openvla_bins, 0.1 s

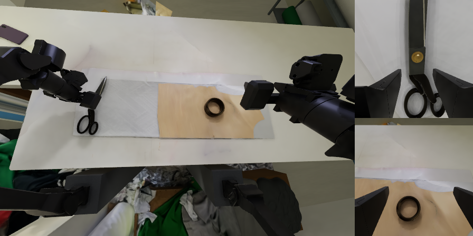R 235 -90 311, -9 -58 81, 100 -2 10, 86. L -393 -66 489, -6 26 96, 96 28 -2, 41. Camera 539, 7 -23 -97

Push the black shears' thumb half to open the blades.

128 128 128 128 128 128 255 128 131 127 128 129 130 121
